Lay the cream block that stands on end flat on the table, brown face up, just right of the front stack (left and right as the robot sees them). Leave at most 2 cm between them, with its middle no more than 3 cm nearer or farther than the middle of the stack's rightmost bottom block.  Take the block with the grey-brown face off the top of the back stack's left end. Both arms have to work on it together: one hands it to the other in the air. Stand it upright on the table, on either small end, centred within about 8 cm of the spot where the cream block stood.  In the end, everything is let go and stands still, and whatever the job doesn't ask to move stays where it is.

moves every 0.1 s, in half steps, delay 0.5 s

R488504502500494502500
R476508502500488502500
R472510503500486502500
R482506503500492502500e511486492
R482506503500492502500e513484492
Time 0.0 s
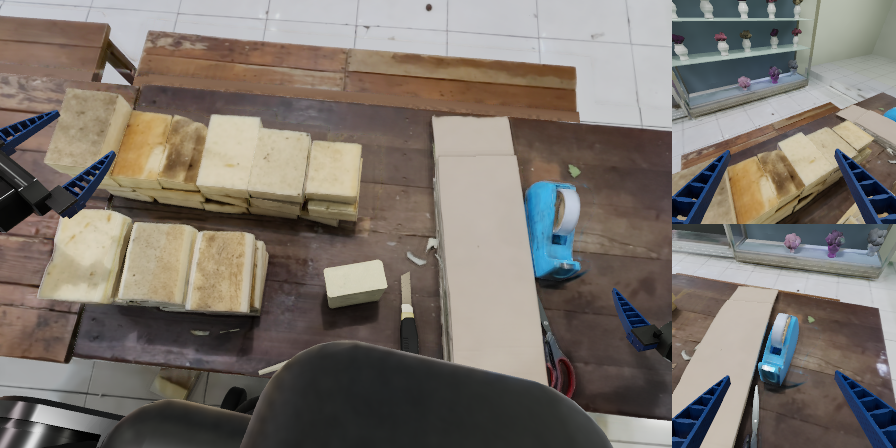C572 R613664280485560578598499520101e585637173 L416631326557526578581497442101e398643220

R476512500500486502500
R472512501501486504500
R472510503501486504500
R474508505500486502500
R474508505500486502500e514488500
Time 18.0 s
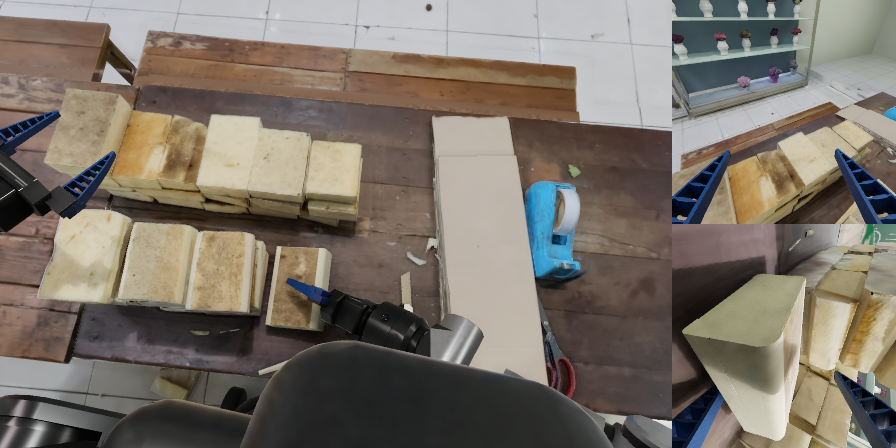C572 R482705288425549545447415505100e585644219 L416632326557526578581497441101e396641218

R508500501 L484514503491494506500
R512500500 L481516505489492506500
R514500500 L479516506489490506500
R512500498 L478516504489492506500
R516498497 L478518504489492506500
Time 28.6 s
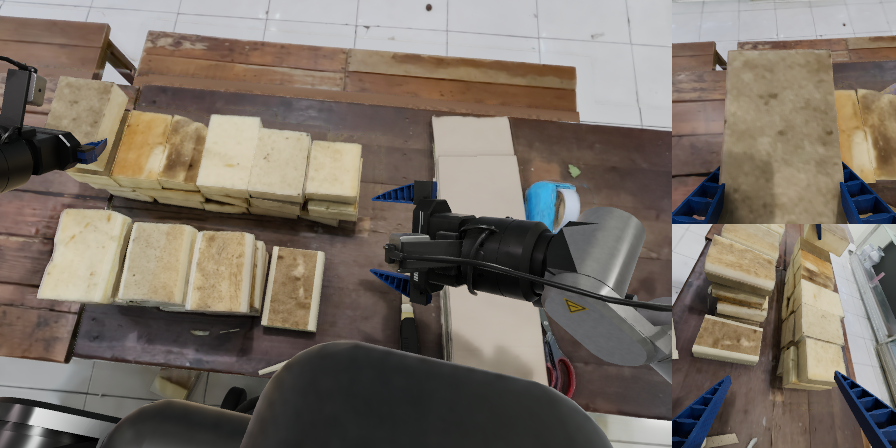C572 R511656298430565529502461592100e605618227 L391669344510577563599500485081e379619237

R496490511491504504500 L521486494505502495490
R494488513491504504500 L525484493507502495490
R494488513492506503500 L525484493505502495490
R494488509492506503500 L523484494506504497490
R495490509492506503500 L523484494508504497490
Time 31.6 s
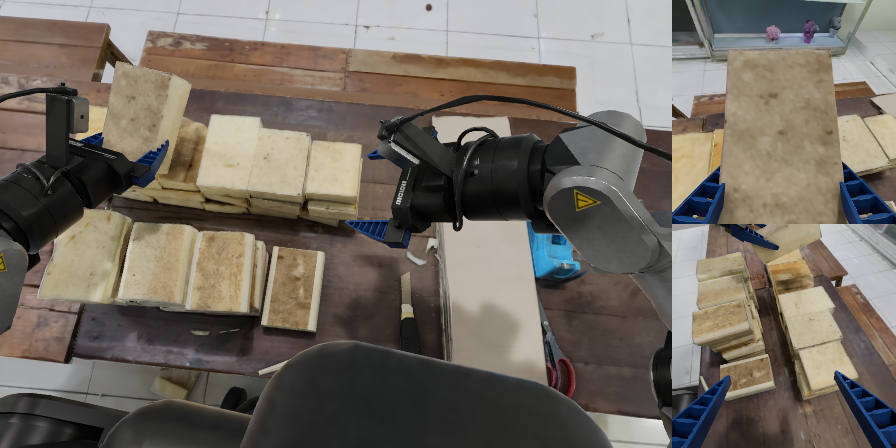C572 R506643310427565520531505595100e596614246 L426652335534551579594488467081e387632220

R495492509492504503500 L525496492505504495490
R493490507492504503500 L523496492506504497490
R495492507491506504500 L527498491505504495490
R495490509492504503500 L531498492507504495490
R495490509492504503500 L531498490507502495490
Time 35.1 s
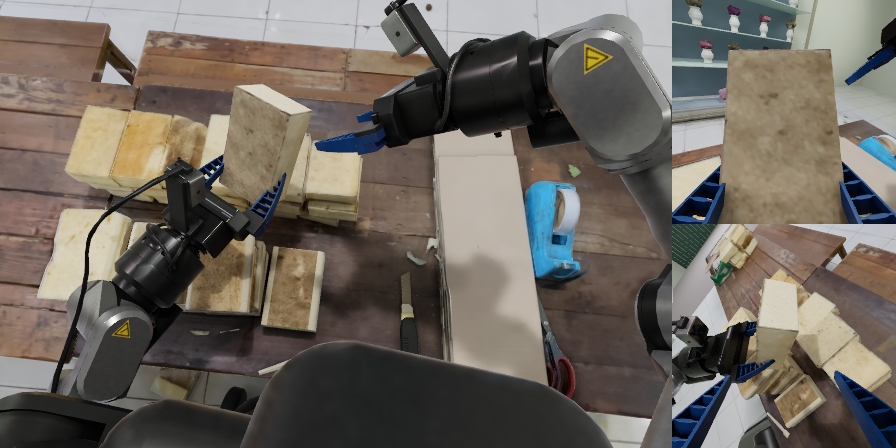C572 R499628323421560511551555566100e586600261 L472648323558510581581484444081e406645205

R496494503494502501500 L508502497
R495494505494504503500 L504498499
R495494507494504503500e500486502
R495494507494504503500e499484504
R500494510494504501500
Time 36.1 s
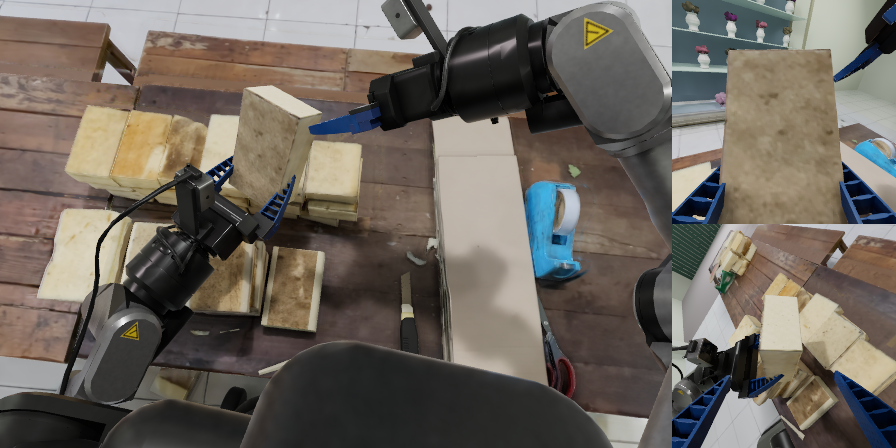C572 R497626325419559509552562558100e584597263 L475648322559507580580484443081e407645205

hold
hold
hold
R490508500498500500495
R480514502498500500495
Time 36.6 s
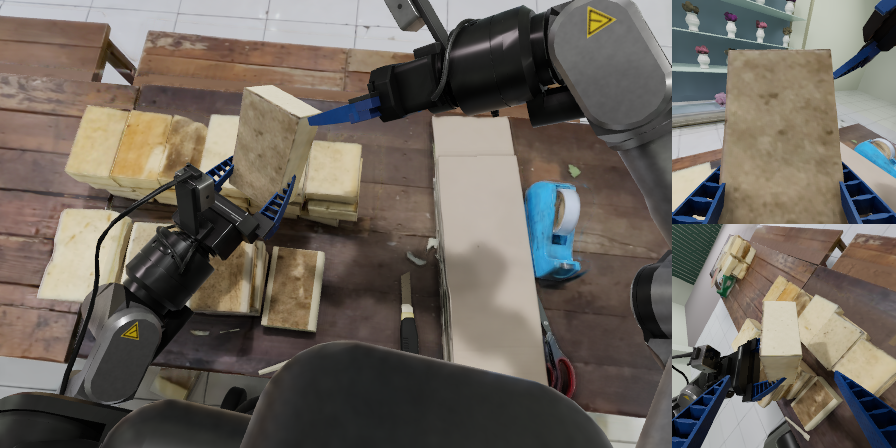C572 R497624326419558509553565555100e583596264 L476648322559507580580483443081e407645205

R478516504
R480516503500500500491
R478516504500500500491
R478518504
R480518503
R482516503
R484514503500502500491
R484514503500502500491
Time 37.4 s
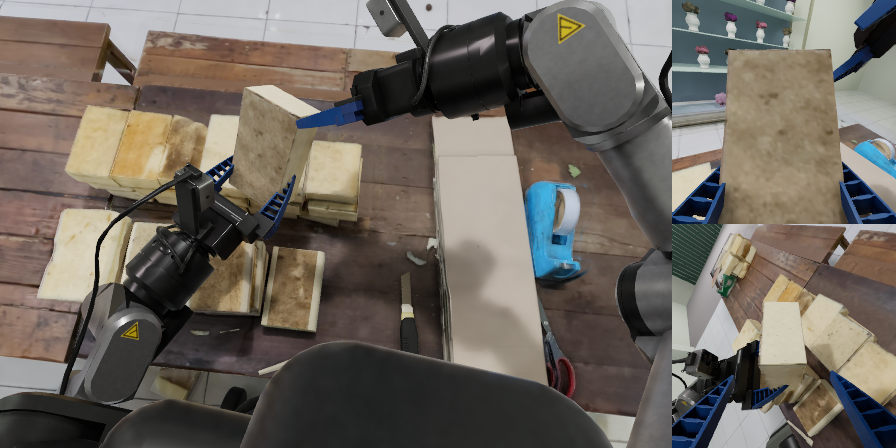C572 R492627326419558508552565555090e580597265 L476648322559507580580483443081e407645205

R486514500
R486512500
R489510504
R491510504
R492508503
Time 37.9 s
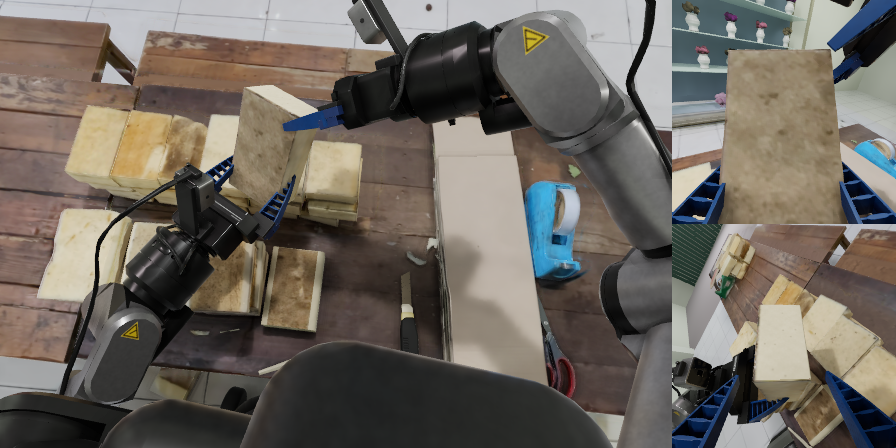C572 R487631327419558509553566554081e577599266 L475648322559507580580483443081e407645205

R492508501
R492508501
R494506501
R494506503500500502495
R494506503500500502495
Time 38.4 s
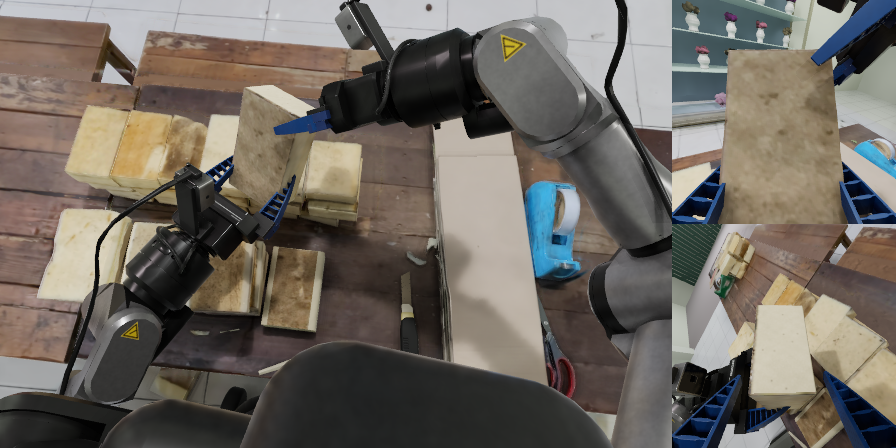C572 R484633327419558509552566554079e575600267 L476648322559507580580483443081e407645205

R494506501
R492506501
R492508503
R492508503
R494506503
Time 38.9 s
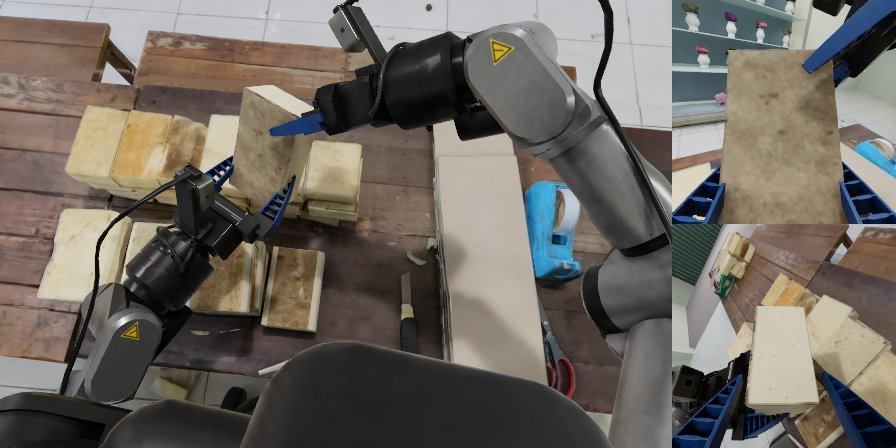C572 R482635328419557509552566554076e574601268 L476648322559507580580483443081e407645205

R494506501
R494506503
R498504502502500500460
R500502502502500500460
R500500500500500500460
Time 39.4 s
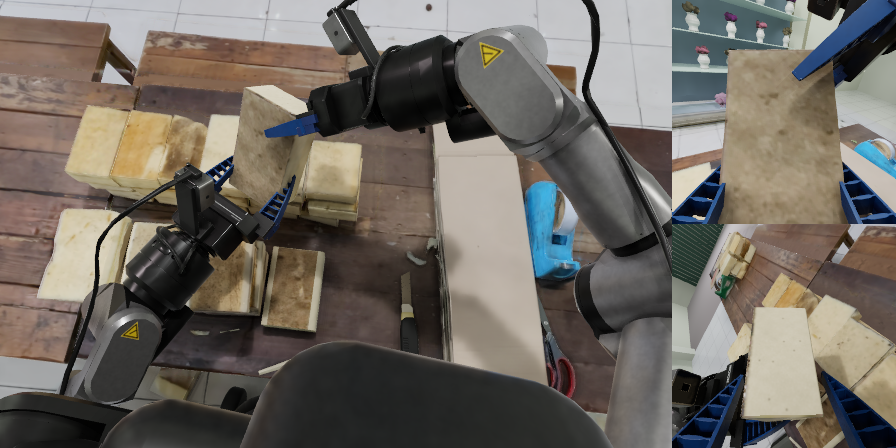C572 R480636328418557509552566554074e573602268 L476648322559507580580483443081e407645205

R500500500500500500460
R500500500500500500460
R500500500500500500460
R500500500
R500500500
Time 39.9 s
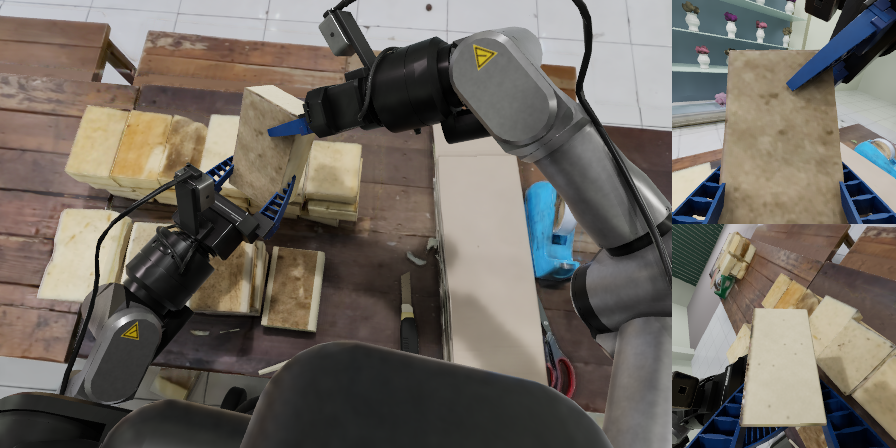C572 R479637328418557509552566555050e572602268 L476648322559507580580483443081e407645205

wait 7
L497500496500500498521
L495500493500500498521
L489500484500500500517
L486500476
L483502475
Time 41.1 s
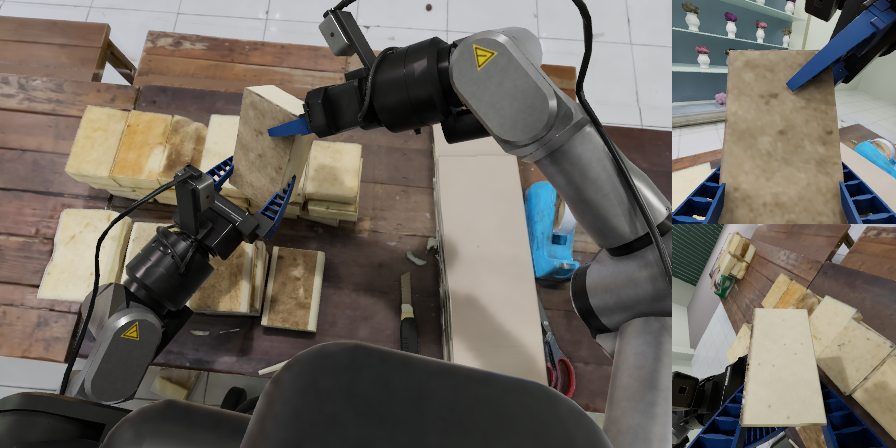C572 R479637328418557509552566555049e572602268 L476648322559507580580483443081e407645205

L483502475
L483504475
L489504482
R504502497 L489506482
R505504495502498500490 L486502478
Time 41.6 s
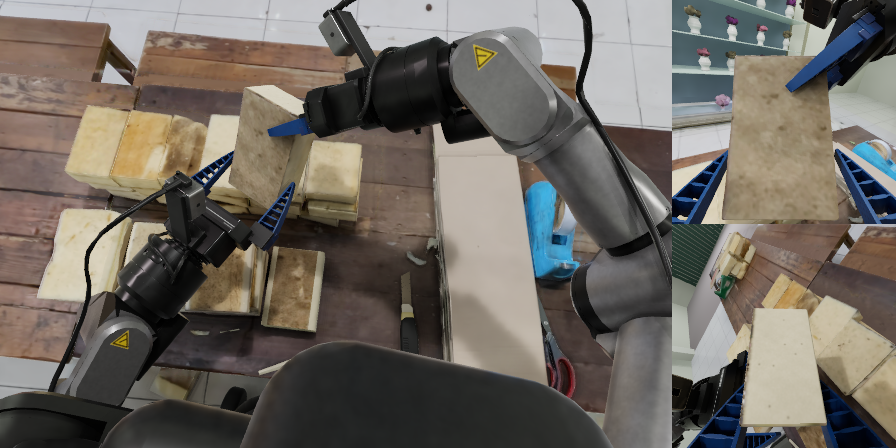C572 R479637328418557509552566555049e572602268 L473646319559506581580483443101e402640204

R505504495504498499490 L485506472e434424530
R503502495 L485504472
R503502495 L488504478
R508506488506498499490 L496506489
R513510481508496497490 L499504496
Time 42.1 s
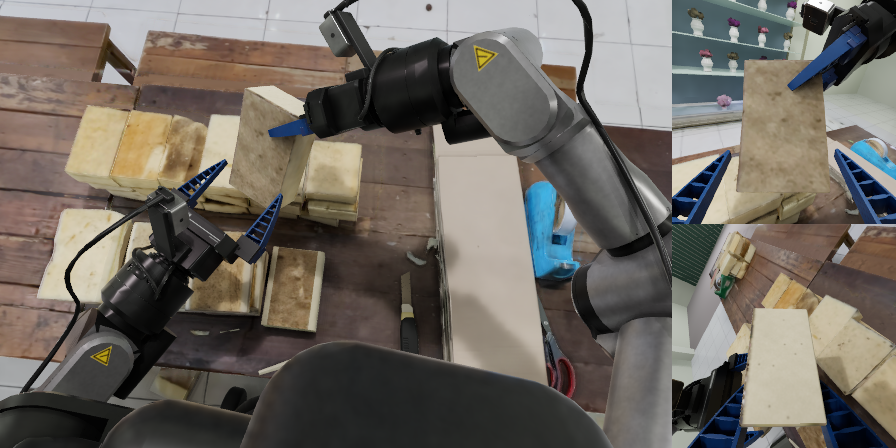C572 R480637328418557509552566555049e573602268 L469645314558505581580483443101e391629204

R517512479508496497490
R517512479510496498490 L500504498
R517514479510496498490 L500504498
R513512481508496499490 L500504498
R513510481508496499490
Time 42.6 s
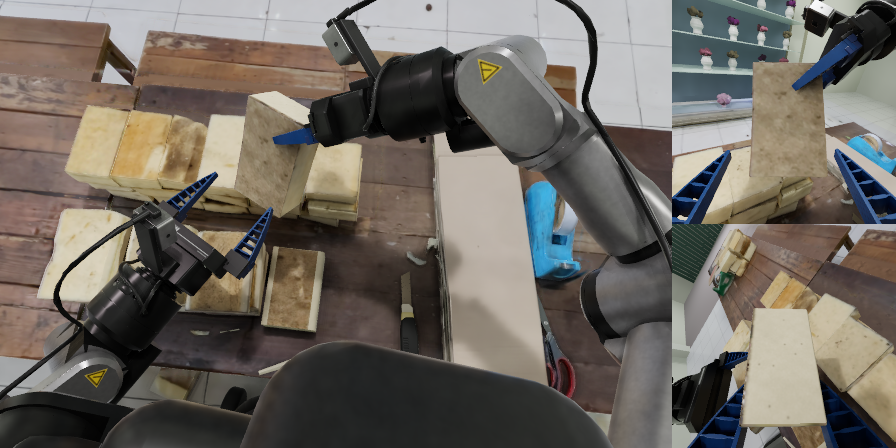C572 R481638326419558509551563558049e575603266 L466645310559506581580483443101e381617208

R515512479508496499490
R517512479508496497490
R517512479508496497490
R515512479510494498490
R515514479508494499490
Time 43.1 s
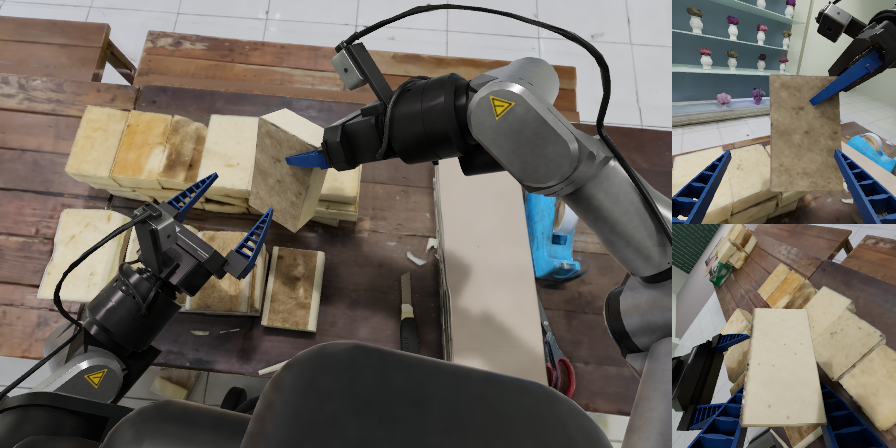C572 R485641321420559511550557565049e582605262 L466645310559506580580483443101e381617208

R515512479508496499490
R512506486508498499490
R511508484506498499490
R513512483508496499490
R515516481508496499490
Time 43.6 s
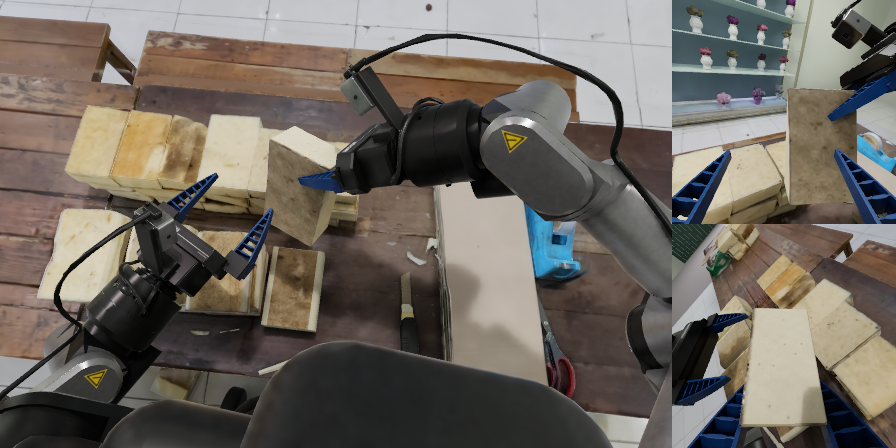C572 R489645315421560512549550571049e587607258 L466646310559506580580483443101e381617208

R513514481508496499490
R513514481508496499490
R515514481508496499490
R515516481510496498490e514516475
R510510486506498499490e509516482
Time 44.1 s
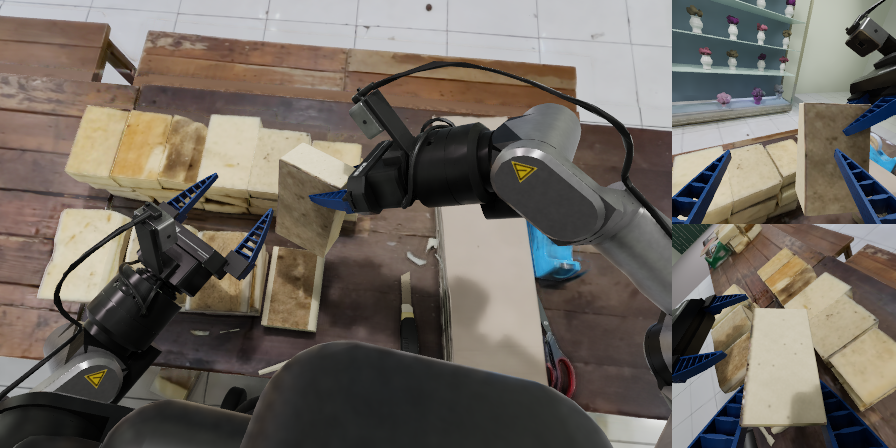C572 R493648311421561513547545576049e592608254 L466646310559506580580483443101e381617208

R507512484504496499490
R512514486508496499490
R513518483508496499490
R513518481508496499490
R513518483508496499490
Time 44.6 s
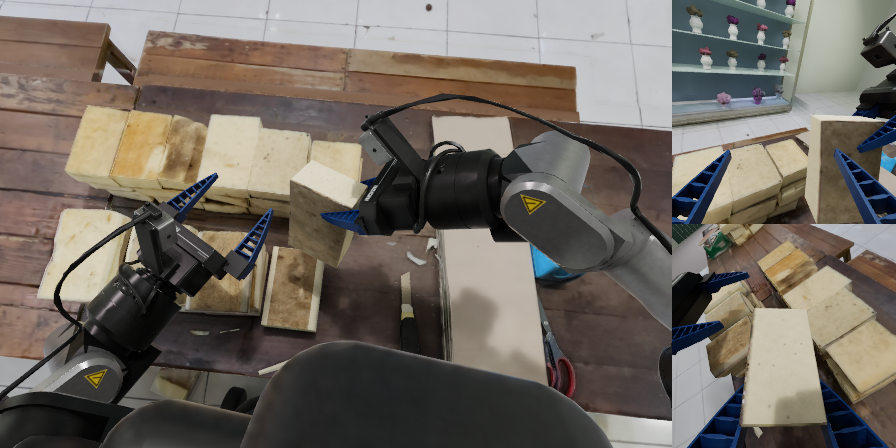C572 R496652307422561515545538581049e596611248 L466646310559506580580483443101e381617208

R513520483508496499490
R511520484508498499490
R509516484506498499490
R509516484506496499490
R511518484506496499490
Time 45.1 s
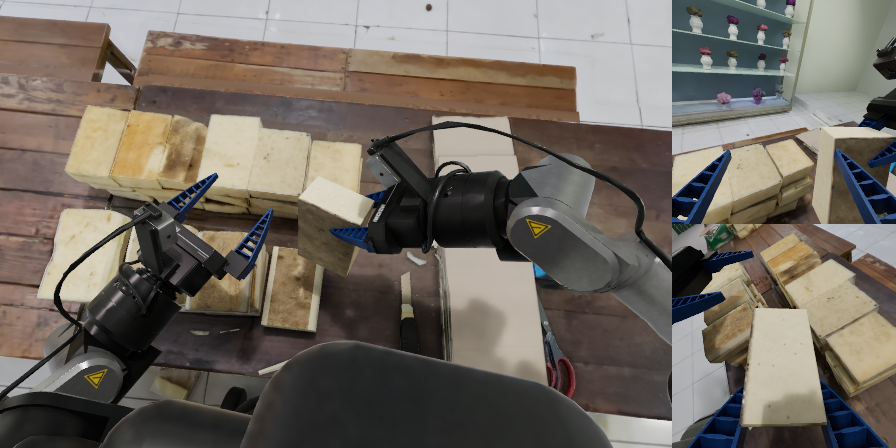C572 R499657303423561516542531585049e599613243 L466646310559506580580483443101e381617208

R513520481506496499490
R513520481508496499490
R511520482508496497490
R511520482508496497490
R511518482508496499490
